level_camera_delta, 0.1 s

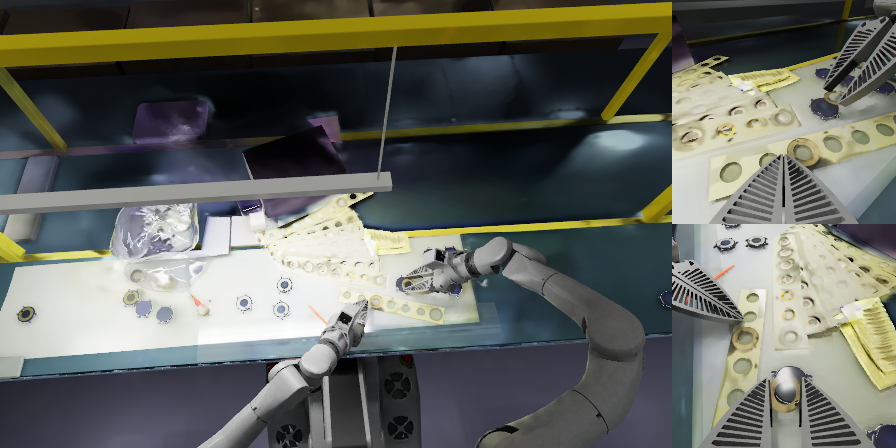R 214 1257 511, -56 82 12, 21 0 98, 33. L 78 1282 456, 42 57 70, 86 0 -51, 0. Camera 1301, 0 87 49, 100 0 0

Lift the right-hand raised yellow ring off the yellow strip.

R503499503500505500496 L500500500
